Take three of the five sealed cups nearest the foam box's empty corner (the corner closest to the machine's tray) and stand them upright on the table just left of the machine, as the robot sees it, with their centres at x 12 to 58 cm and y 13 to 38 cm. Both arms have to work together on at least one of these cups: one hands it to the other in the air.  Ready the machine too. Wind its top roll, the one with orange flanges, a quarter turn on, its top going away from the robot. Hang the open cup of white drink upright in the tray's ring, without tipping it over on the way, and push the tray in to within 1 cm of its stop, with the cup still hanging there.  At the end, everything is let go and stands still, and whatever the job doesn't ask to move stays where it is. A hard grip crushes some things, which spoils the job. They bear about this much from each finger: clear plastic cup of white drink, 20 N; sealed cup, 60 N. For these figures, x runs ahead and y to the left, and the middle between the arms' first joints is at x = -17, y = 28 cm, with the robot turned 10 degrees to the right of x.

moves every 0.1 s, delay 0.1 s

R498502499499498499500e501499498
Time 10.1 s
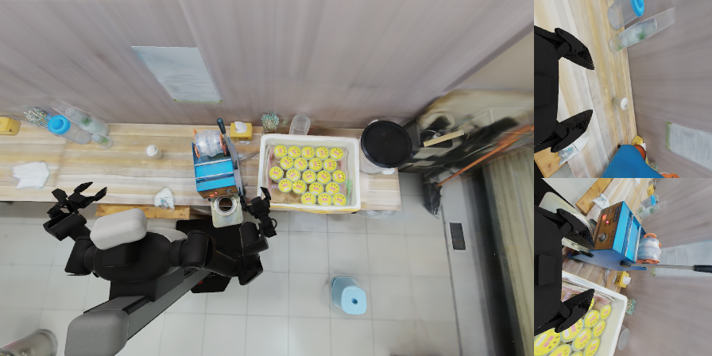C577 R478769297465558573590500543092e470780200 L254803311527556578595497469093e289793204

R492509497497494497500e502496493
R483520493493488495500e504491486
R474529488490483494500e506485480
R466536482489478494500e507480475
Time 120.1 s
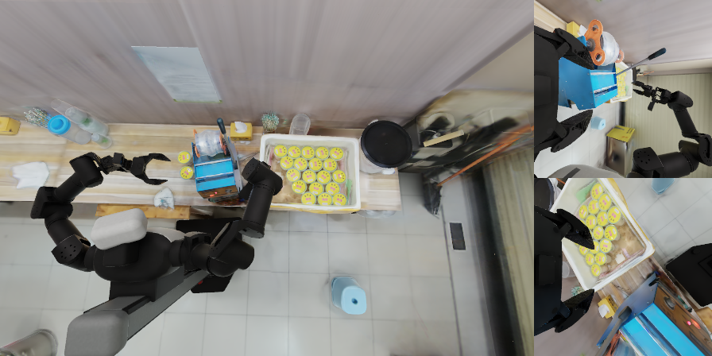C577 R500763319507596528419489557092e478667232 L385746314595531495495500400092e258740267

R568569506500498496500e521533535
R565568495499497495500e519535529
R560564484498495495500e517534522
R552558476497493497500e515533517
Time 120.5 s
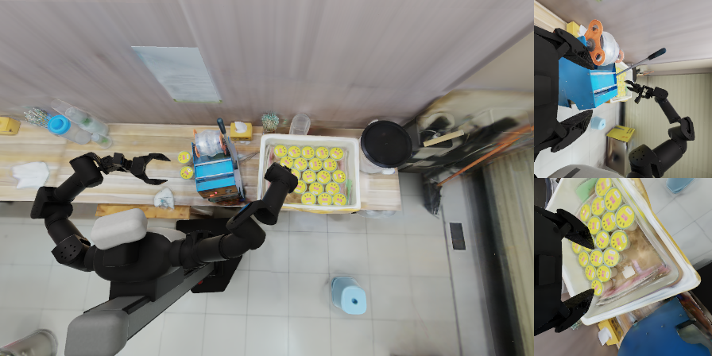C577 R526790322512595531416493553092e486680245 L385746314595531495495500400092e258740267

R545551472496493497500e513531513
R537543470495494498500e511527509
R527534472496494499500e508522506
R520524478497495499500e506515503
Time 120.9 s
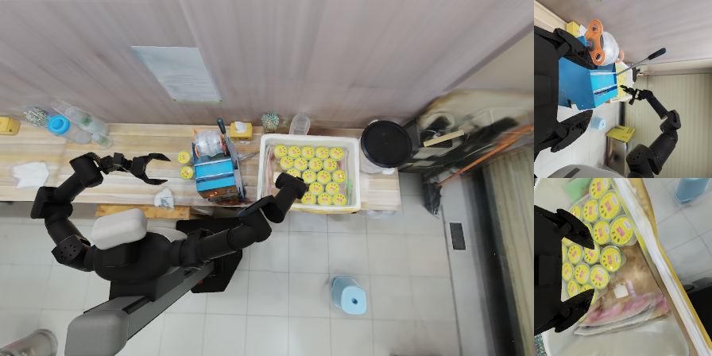C577 R543809312511596527410498544092e491691250 L385746314595531495495500400092e258740267

R512514485497497499500e503509502
R506505494e501504501
hold
R500499502
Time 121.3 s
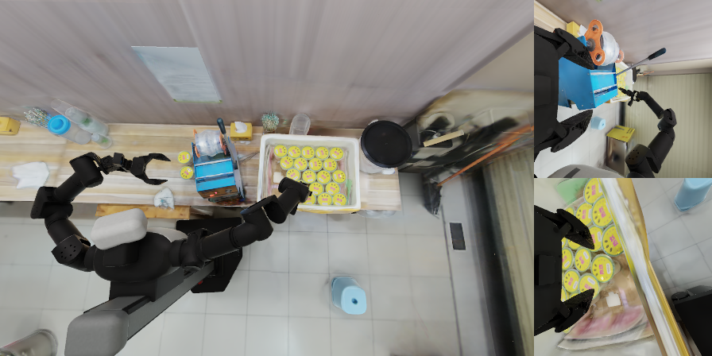C577 R547814306511596524409500541092e493695251 L385746314595531495495500400092e258740267

R500499502
R500499502
R500499502
hold
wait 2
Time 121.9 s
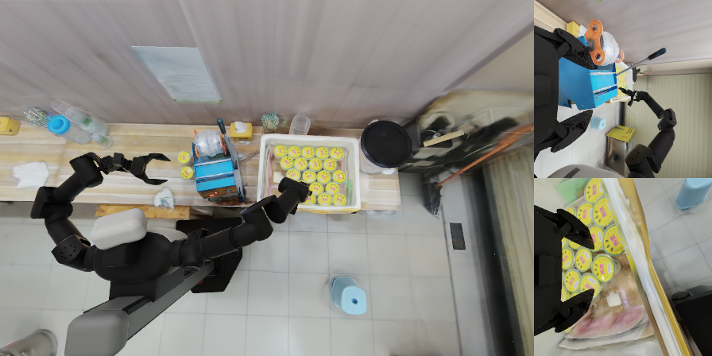C577 R547814307511596525409500541092e493695251 L385746314595531495495500400092e258740267

hold
R501505498500495500500
R501510496500490500500
R501515493500489500500
R501515492499488501500
R500515491499489501500
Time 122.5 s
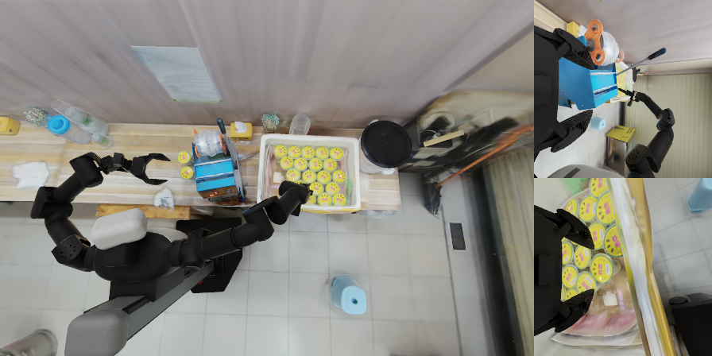C577 R547818306508596527404500527092e494697251 L385746314595531495495500400092e258740267

R502513494500491500500
R501509495500494500500
R502509496499497500500
R502509499
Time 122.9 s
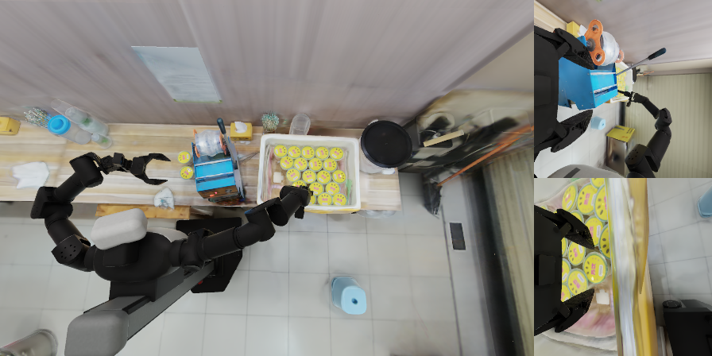C577 R547822305504596528401500516092e495700250 L385746314595531495495500400092e258740267

R500509500500499500500
R500507501
R500507501
R500507501
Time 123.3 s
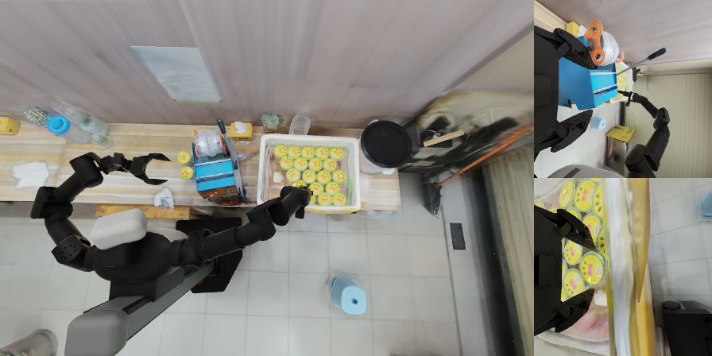C577 R548825305504596528401500515092e496703251 L385746314595531495495500400092e258740267

R500506500
R501505501
R501505501
R501505500
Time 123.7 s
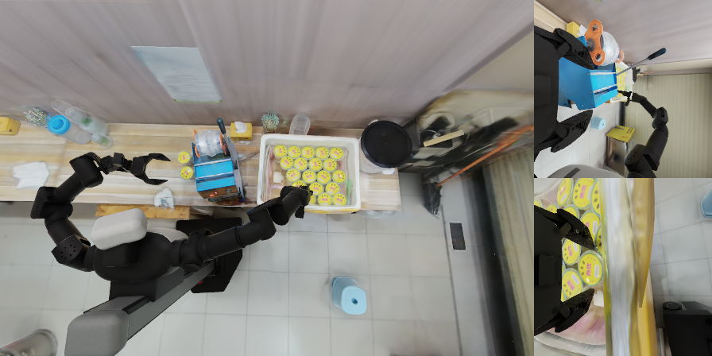C577 R548827306504596528401500514092e496705251 L385746314595531495495500400092e258740267

R500505499
R500504499
R500504500
R501503500
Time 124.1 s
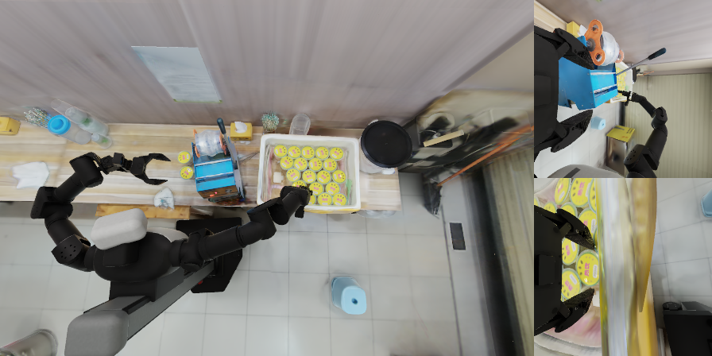C577 R548828306504596528401500514092e496706251 L385746314595531495495500400092e258740267

R501503499
R501503499
R500503499
R500503500
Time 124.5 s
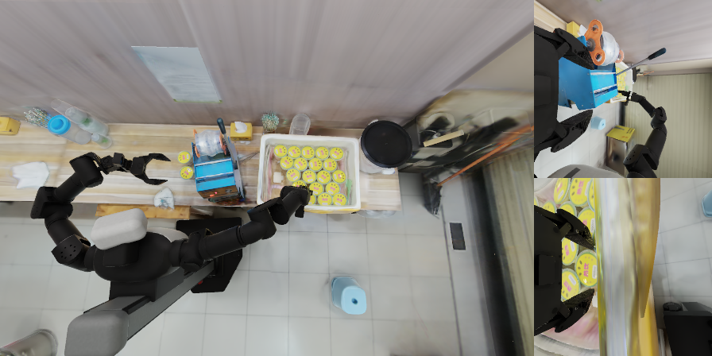C577 R548829306504596528401500515092e496707252 L385746314595531495495500400092e258740267

R500503500
R500503499
R500503499
R501503499
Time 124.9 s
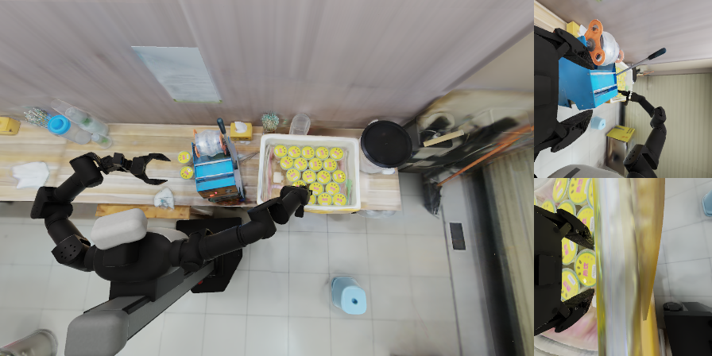C577 R548830307504596528401500514092e496708252 L385746314595531495495500400092e258740267

R501504499
R500504498
R500503498
R500502497
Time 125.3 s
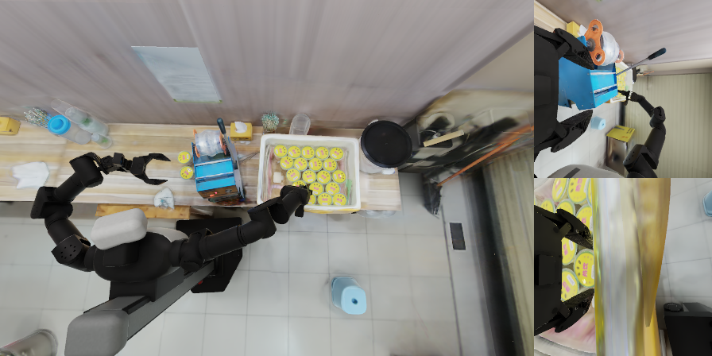C577 R548831307504596528401500514092e496709252 L385746314595531495495500400092e258740267

R500501497
R500501497
R500501497
R500501497
R500501498
R500501498
R500501498
R500501498
R500501498
R500501498
R500501498
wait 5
R501502503499508500500
R502503508499516500500
R502503510500518500500
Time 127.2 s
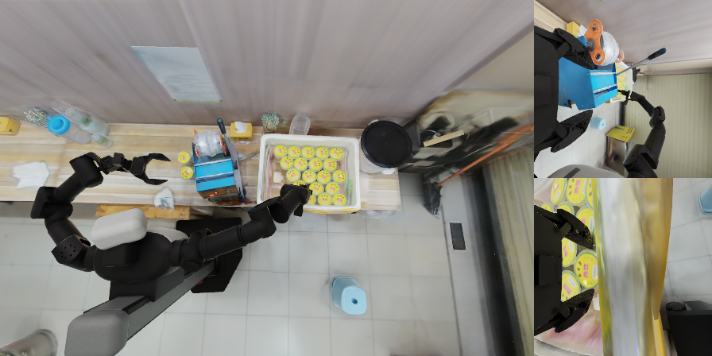C577 R549831309507596527403500522092e496710253 L385746314595531495495500400092e258740267

R501504511500518501500
R499503507500511501500
R497503502500503501500
R497501500500500501475
